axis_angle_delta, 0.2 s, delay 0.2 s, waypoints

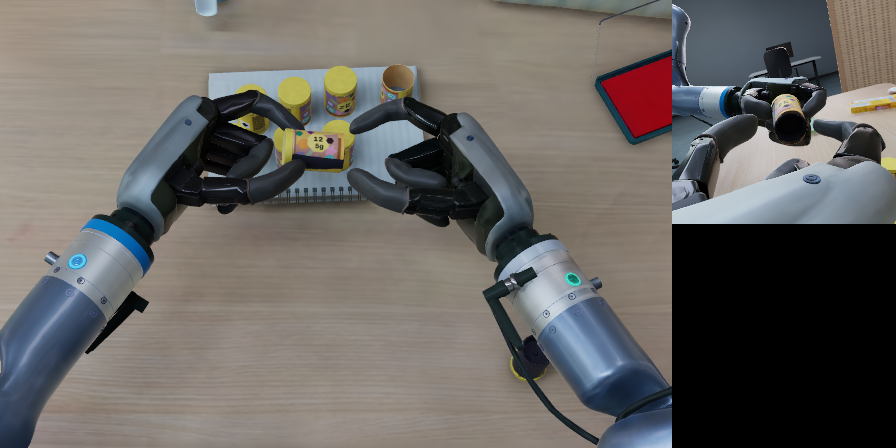R 356 -20 190, 9 99 12, 97 -6 -25, 43, tips 16 50 143, 12 128 146, 1 82 87, -17 76 79, -36 79 73. L 361 25 188, 10 -96 25, 97 3 -26, 30, tips 12 54 145, 15 120 143, 21 79 98, 37 78 84, 54 84 80. Camera -8 2 879, 41 -1 -91, 0 -100 1

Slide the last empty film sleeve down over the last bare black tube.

right position: 2.4 -0.7 -1.5; rotation: -0.94 -0.34 -0.08 5.7; gripper: 5.1; thumb: 0.0 0.1 0.0; index: 0.0 -0.1 0.0; little: 0.0 0.0 0.0
left position: 2.1 -0.7 -1.4; rotation: 0.96 -0.15 -0.22 6.6; gripper: 2.6; ring: 0.0 0.0 0.0
